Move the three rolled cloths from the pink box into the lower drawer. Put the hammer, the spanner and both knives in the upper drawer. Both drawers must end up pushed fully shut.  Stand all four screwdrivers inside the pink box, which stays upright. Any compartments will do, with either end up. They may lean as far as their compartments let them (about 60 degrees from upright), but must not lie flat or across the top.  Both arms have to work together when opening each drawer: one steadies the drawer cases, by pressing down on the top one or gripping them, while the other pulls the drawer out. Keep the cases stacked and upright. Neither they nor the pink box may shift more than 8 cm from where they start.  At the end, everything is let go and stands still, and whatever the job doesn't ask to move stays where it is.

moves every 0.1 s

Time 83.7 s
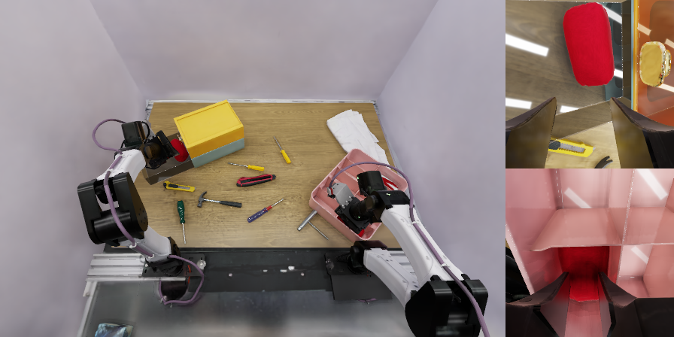C560 R585705309486597517570498571028 L420695376507574566586461534057

R499504500 L494469504508502501500
R499505499 L494469504508502501500
R499505498 L493470504507502501500
R499507497498500500500 L493470504507502501500
R499506497 L495473503507503501500
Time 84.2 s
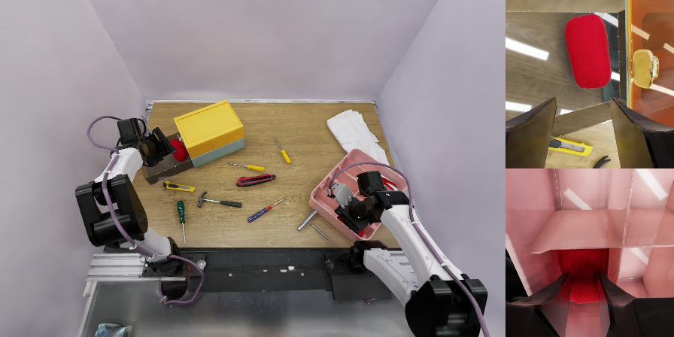C560 R585705309485597517570498571027 L418691377506573568586461534057

R499506497 L497476502506503501500
R499506497 L498479501506503501500
R499506497498500500473 L498479502506503500500
R499506497498500500473 L498479502506503501500
R499505497498500500483 L498479502506503501500
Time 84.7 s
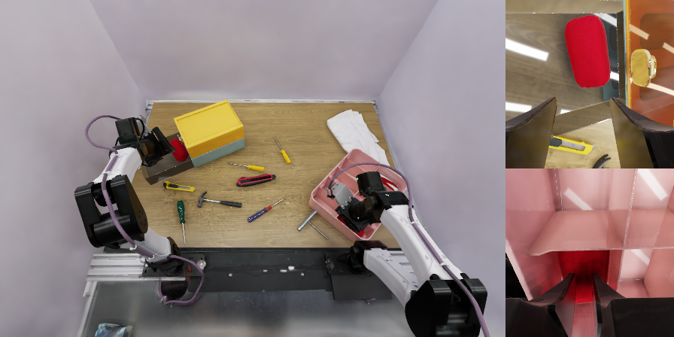C560 R585706309485597517570498571016 L417690377507572569586461533057

R499504498499500500485 L499481503506502501500
R499503498499500500486 L500486502504502500500
R500500500500500500486 L500500500500500500500
L500500500500500500500
L500502499
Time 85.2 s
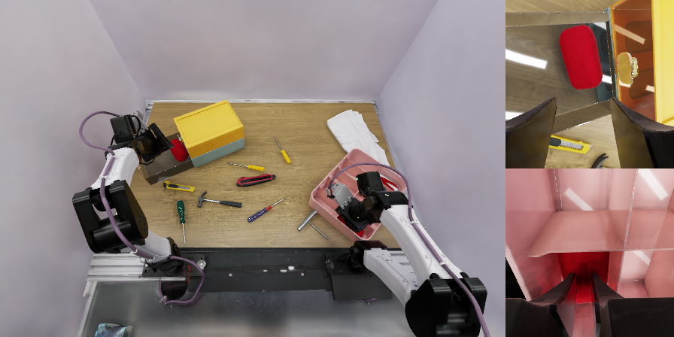C560 R585706309485597517570498571014 L417685378507569572587460529057

L500502499
R500489493497500500490 L508493492502500493500
R500477487494500500490 L516483485505501485500
R500462488495500500490 L523474475508500479500
R500448490496500500490 L528473467508498475500
R499442498499500501490 L536477466508496472515
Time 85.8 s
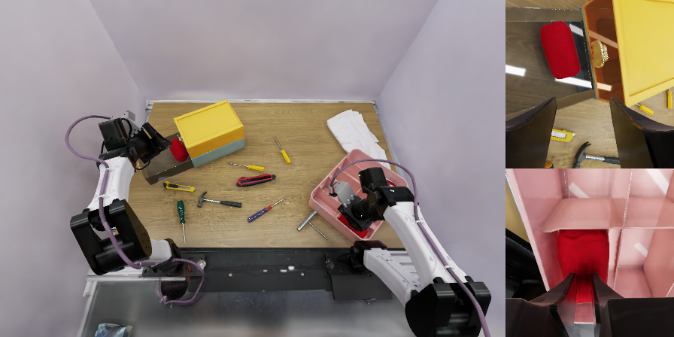C560 R585698307486598513570501571014 L421673371516558580581446523059

R498443501501499502490 L540478470509494471515
R495455502500500505490 L544483478509494473511
R491466502498500508490 L545485485510495475500
R489475503497500509490 L544487491509496477500
R486477507498501510490 L547491495510497477500
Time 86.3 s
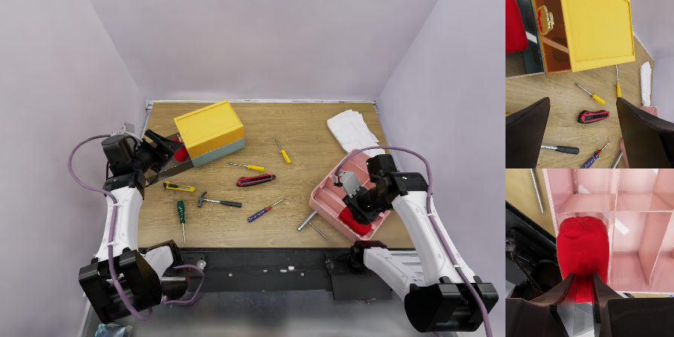C560 R583687309480598510571507570014 L436664362525540588563424517072

R484476511500502510490 L545493497510494478500
R484476512501502509490 L539496500509493480500
R481476513500503510490 L536495502510491480500
R477476514499504511490 L533494504512490480500
R477477514499504511490 L530497504511490481500
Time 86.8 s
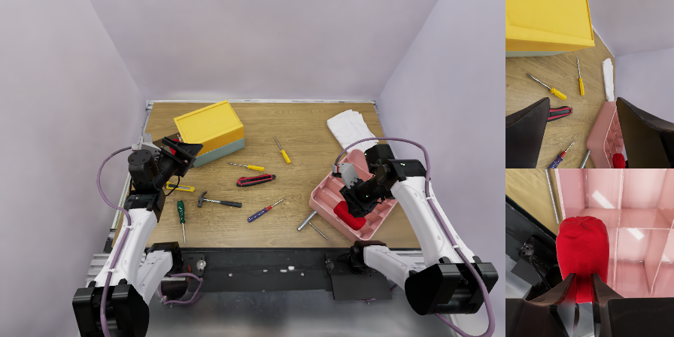C560 R579683312473596506572516568014 L454661358533524591547412507072

R470475518498504513490 L530495504511490480500
R465473523498505515490 L529491505512489480500
R466474522498504514490 L524492505511490482500
R463475524498505515490 L523495504510491483500
R461475526498505516490 L520498505508491483500
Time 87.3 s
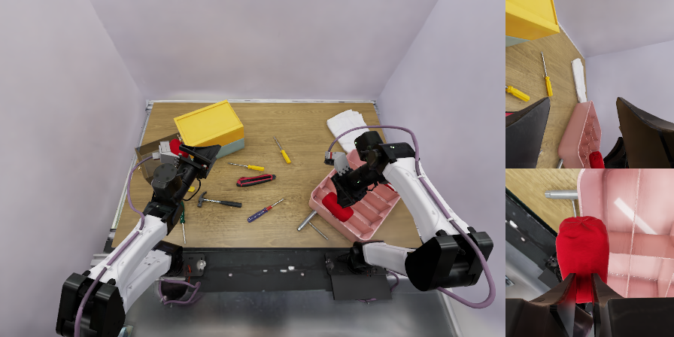C560 R568680319460592499571532563014 L471658356535506594530405495072

R457473531498505518490 L524503503507492483500
R454473534498504519490 L527512499503496487500
R454473534498504519490 L523517498500497490500
R453473534498504520490 L520521497498498493500
R462475527500504517490 L513519497497498495500
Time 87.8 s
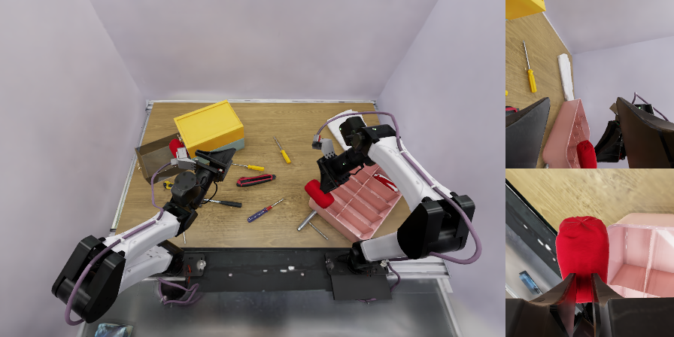C560 R555677330445583494567548556014 L483662355538501593521403492072

R462475527499504517490 L506517498497497496500
R460474528498503518490 L497512500498496497500
R455472533498503520490 L495511500498496497500
R463474527499502517490 L496514500497496498500
R463473525499503517490 L497515499497497498500
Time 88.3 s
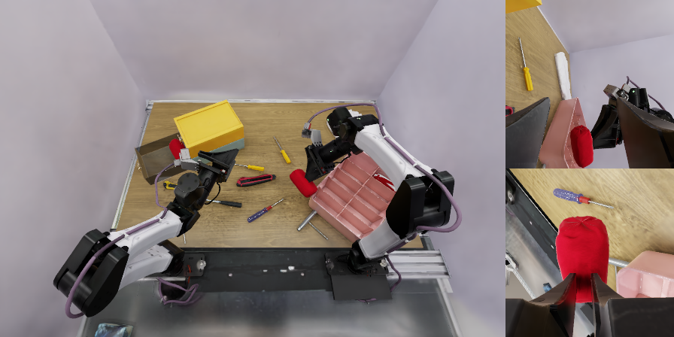C560 R543675339434574491562562549014 L485662355537499593519402491072

R461471527498503518490 L497516499497497498500
R455470532497503520490 L497514499497497499500
R463473527498502518490 L498507500
R462473526498502518490
R461470526498502519490
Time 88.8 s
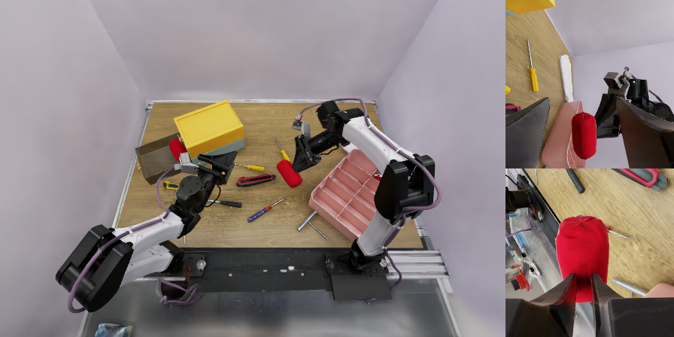C560 R532674348424563488554573541014 L483665355534501594518402494072

R455467531498502520490
R462469526499502518490 L501502499
R462468526498502518490 L501502499
R461466526498502519490 L501502499
R456464531498502520490 L500503500
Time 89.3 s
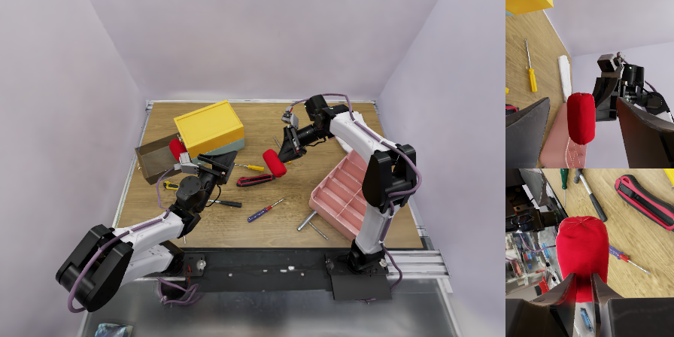C560 R520672357415551487545583532014 L484665355534500594518402494072

R462467526500501518490 L500502500
R462465525499501518490 L500502500
R461462526500501519490 L500502500
R457460529500501520490 L500502500
R463462524501500518490 L500502500
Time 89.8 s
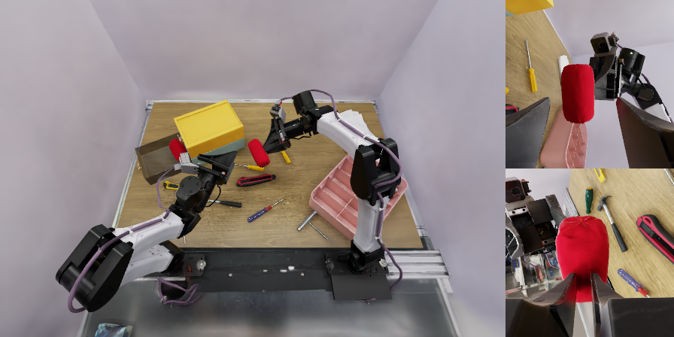C560 R507670366408538488534591524014 L484665355534500594518402494072

R466463521501500517490 L501502500
R470463519502500516490
R472463517503500515490
R475465514504499514490
R478466512504498512490
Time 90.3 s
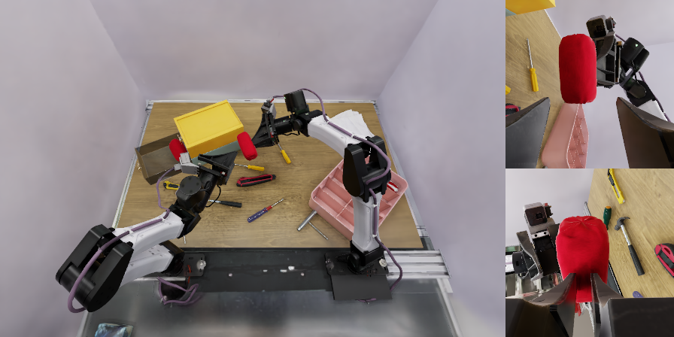C560 R497668371404527490525595518014 L484666355534501594518402495072

R484468509505498511490
R487472507505497509490
R489474505505497508490
R489477503505497507490
R488479503505497507490
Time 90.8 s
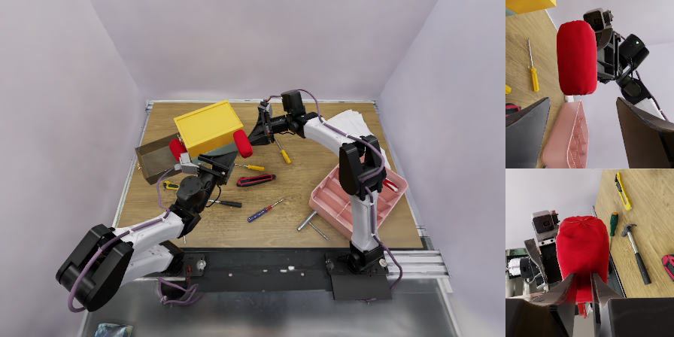C560 R494668373403524490522596515014 L484666355534501594518402495072

R487479503505497507490
R490478502506497506490
R493477502506497506490
R495475502507497506490
R496474502507497506490
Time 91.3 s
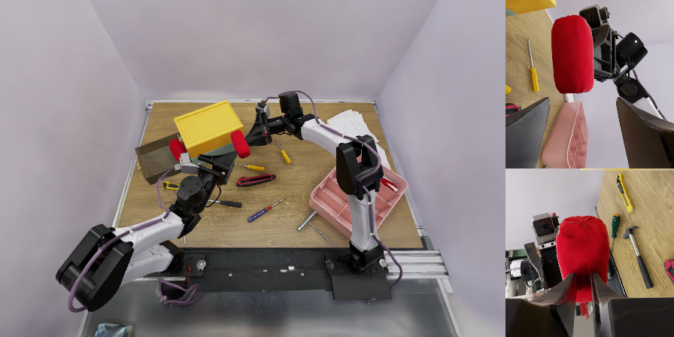C560 R492669373403522489521597514015 L484666355534501594518402495072

R496475502507497505490
R496476502507497505490
R496478501506497505490
R498485499504498503490
R499493498
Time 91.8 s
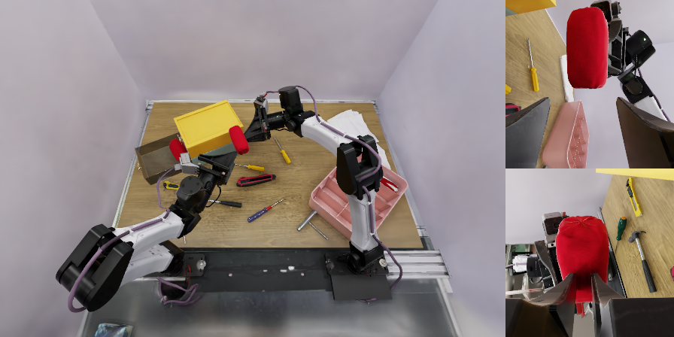C560 R491664374403519488516597519015 L484666355534501594519402495072

R500496499
R500497500
R500497500
R500497500
R500497500
R500497500
R500497501
R500497500
R500498500
hold
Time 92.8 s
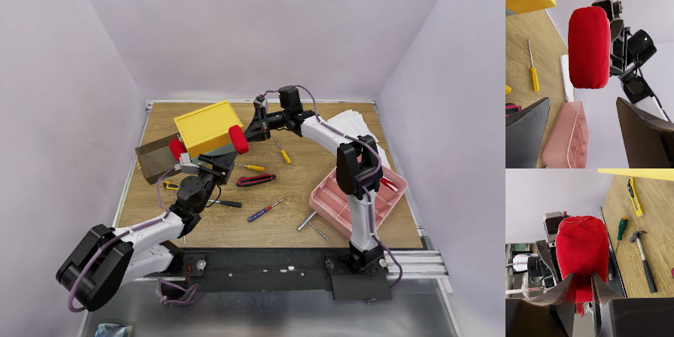C560 R491663374403518487516597520015 L484666355534501594519402495072

hold
L504495510501501499500
L507492519
L508489521502501498500
L507483521504501497500
L503481520505500496500
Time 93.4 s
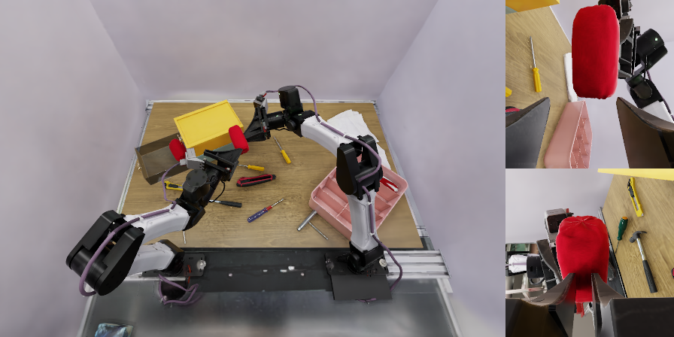C560 R491663374403518487516597520016 L487668360536505593520402497072

L502483520504500496500
L501485517504499497500
L500485514504499497500
L500486513504499497500
L499487514503499497500
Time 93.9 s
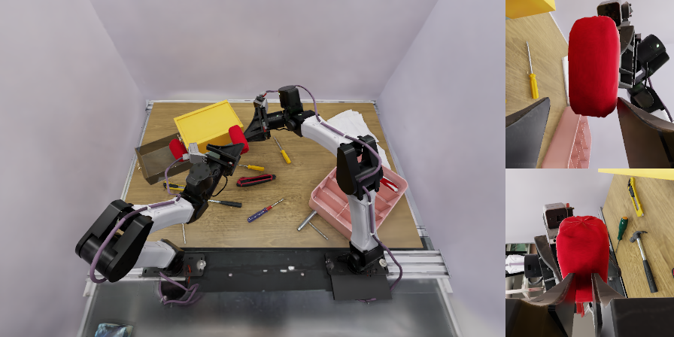C560 R491663374403518487516597520016 L489667365536504593520402497072

L499488514503499497500
L499489514503499497500
L498489511503499497500
L497489508503499497500
L496489506503499498500
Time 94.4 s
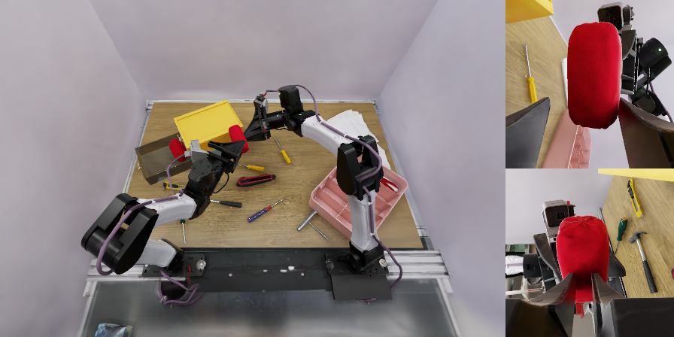C560 R491663374402519488516597520016 L490667367536504593520402497072

L496488505503499498460
L496489505503499498460
L496491505502498498460
R501500498 L495497504500498499460
R501500498 L495497504500498499460
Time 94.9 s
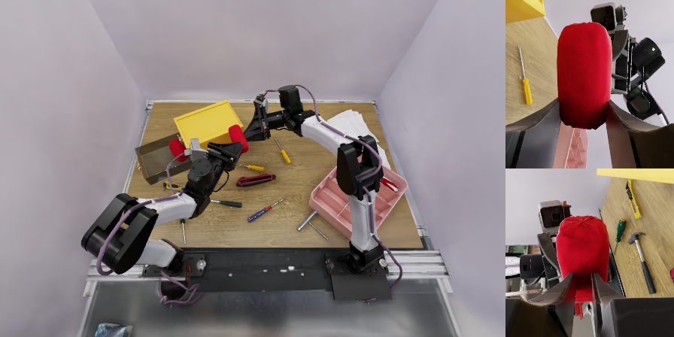C560 R491663374402519489517596520016 L490665367537502593519402494043

R501500498 L496497504500498499460
R501500498 L496497503
R501500498 L496497503
R501500498 L496497503
R501500498 L497497503
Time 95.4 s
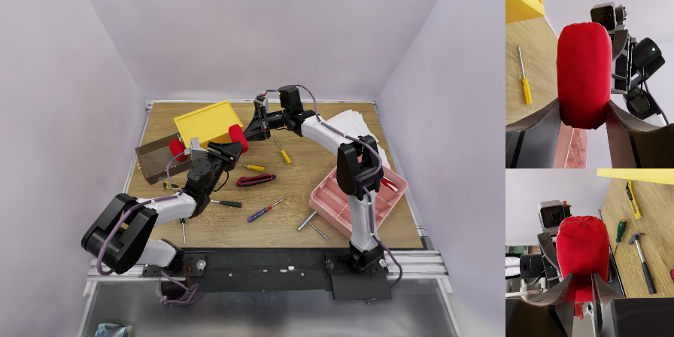C560 R491663374402519489517597520016 L490665368538502593519402494043

R501500498 L497498502
R501500497 L496498502
R501500497 L496498502
R501500497 L496498502
R501500497 L496498502
R501500497 L496498502
R501500498 L496498502
R501500498 L496498502
R500500498 L496498502
R500500498 L497498502
R501500498 L497498502
R501500498500499501529 L497498502
R501499498500499501529 L497498502
R501499498500499501526 L497498502
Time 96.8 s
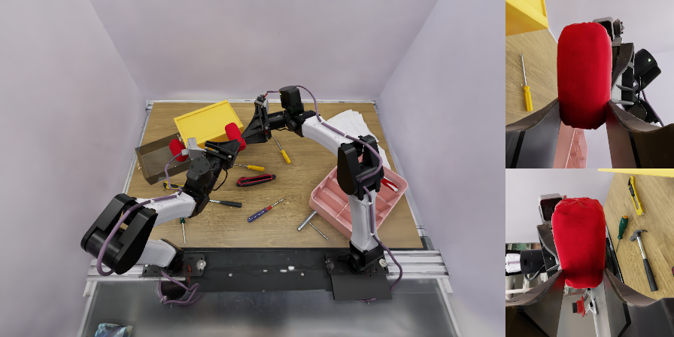C560 R492663373403517486515597519043 L486664370530501595518402496043

R498498501 L506500496500504500490
R511500505502503498500 L516502490500509500490
R527503507502503496500 L519502489500511500490
R533504506501503496500 L518502489500511500490
R542505505501502493500 L506514488495510505490
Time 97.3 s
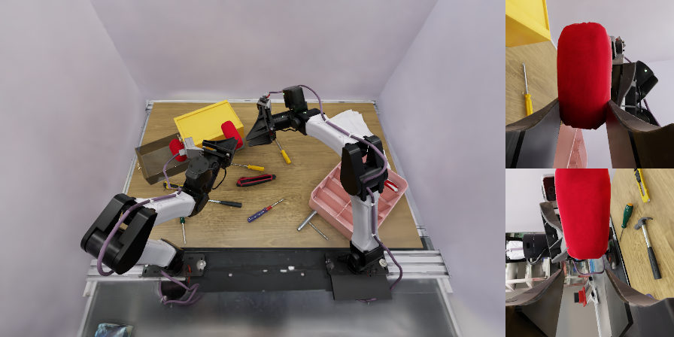C560 R497662370403517482514597519043 L485664371529501596518402496043

R546507503501502491500 L495525486490510510490
R541506500502501490500 L488530486489508513490
R543504501506500489500 L475527487487506517490
R545506501510499487500 L468527487485505520490
R549509502512499485500 L464524487483505521490
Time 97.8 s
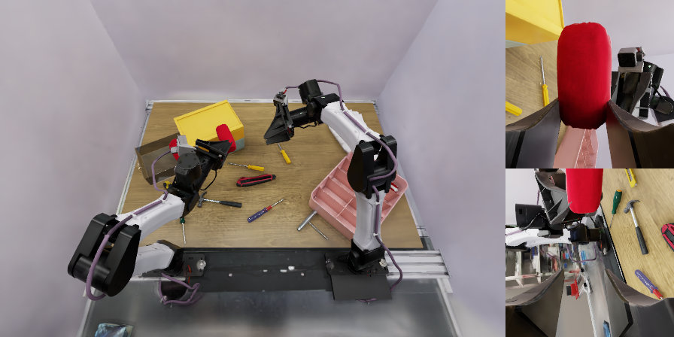C560 R512658369405525483520594526043 L477665368532512594528404503043

R552521504512501482484 L463516489484505522490
R555532504510502480484 L465510491485506523490
R555536504510502479488 L466509491485506523490
R555533502511501479500 L465510490485505523490
R555530501512501479500 L465511490485505522490
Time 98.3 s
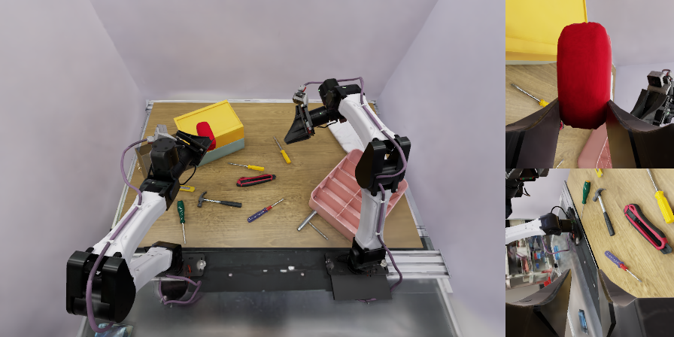C560 R530662370409539489533586539028 L461661368526529592548413514043

R556526498512500479500 L464510490485504522490
R543521497508500483500 L475511490488505517490
R544522495507500483500 L476510491489504517490
R546525493506500482500 L474511493489504517490
R553528492507500480500 L466507496489502519490
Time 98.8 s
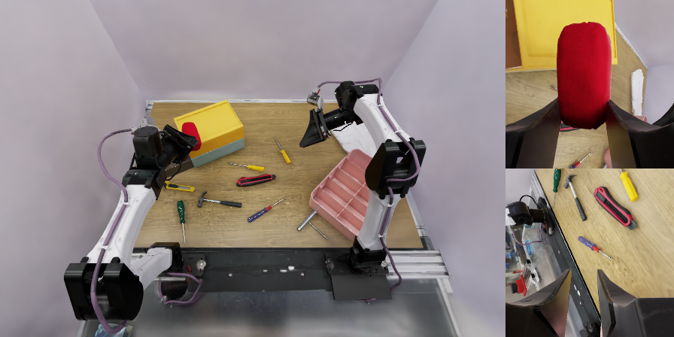C560 R543665368414551495543576549028 L449659367517542589563426523043

R546523496506501482500 L472506498491503515490
R547522495506500482500 L474511498490503515490
R548523493505500481500 L473516499489503516490
R555526490505500480500 L467514501489502518490
R548523493503500482500 L474512501492502515490
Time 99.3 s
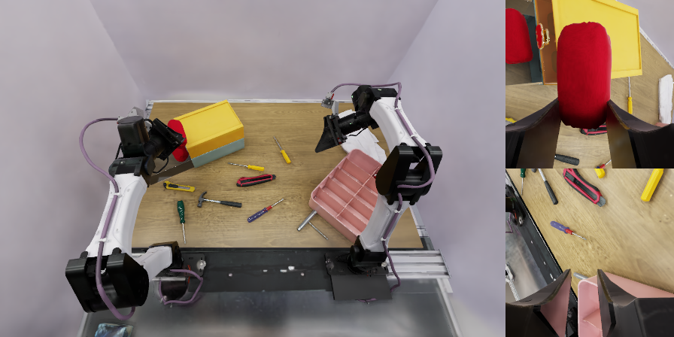C560 R558669366422562502553564556028 L437658368508551586575440529043

R549521492504500482500 L472513503492501515490
R549521491504498482500 L470516504491500516490
R556523488504499480500 L462516508491498519490
R548520492503499483500 L468515506492498516490
R550519491503499482500 L469519505491498516490
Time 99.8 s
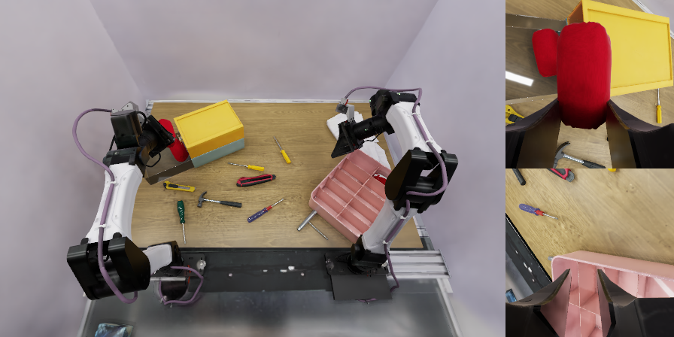C560 R572672363430571508560551561028 L428661370498556583583455533043

R551519491503498482500 L469523505490498516490
R557521489503498480500 L465526507489497518490
R550518491502499483500 L471523505490497514490
R550518491502498483500 L473524506491497515490
R551518491502497482500 L473523509492496517490
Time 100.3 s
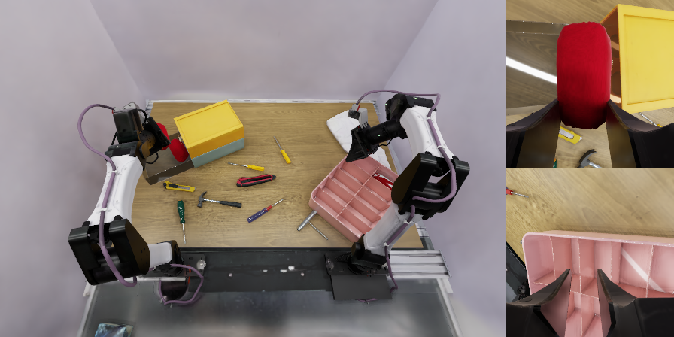C560 R585675360439579513564539566028 L419668372486563577587471539043

R558520490502497481500 L471526512492496519490
R550517492501498483500 L476521511494497516490
R551517492501498483500 L482521510494498514490
R552517491502497483500 L487522509494498513490
R559518489502498482500 L490529509493498513490
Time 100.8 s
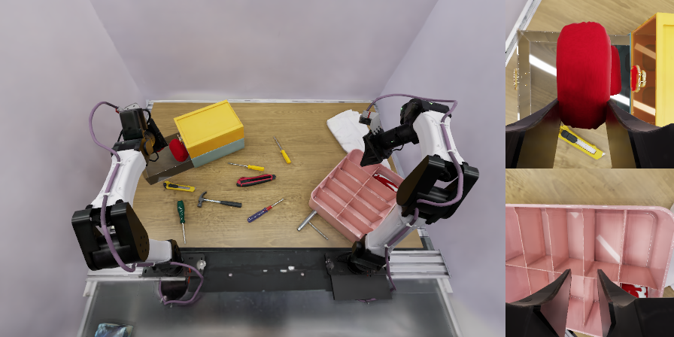C560 R599678358449584517567526570028 L412675376473565571588488545043

R551515490501499484500 L493527507493499511490
R551515491501499483500 L496527504494500509490
R551516491501498483500 L498527502495501507490
R554517490501498483500 L501530501495501506490
R560520489501500481500 L501542502495501504490
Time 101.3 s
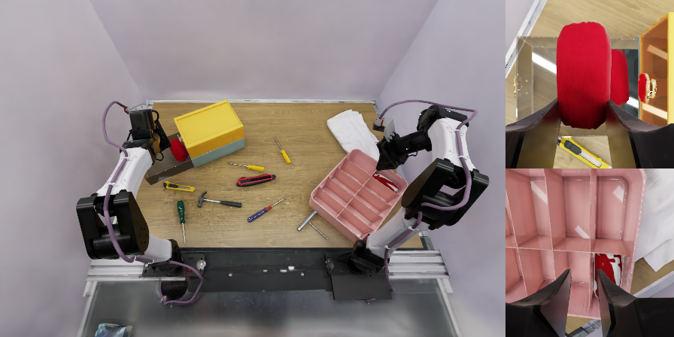C560 R613681356460588524568512572028 L412680378468564570589495545043

R560522489502501480500 L500548502497501504490
R547519491500501483500 L498542501497501503490
R535516491499501486500 L498540499497501503490
R525515492497501489500 L498533500498501503490
R519516489496502491500 L498534498498501503490
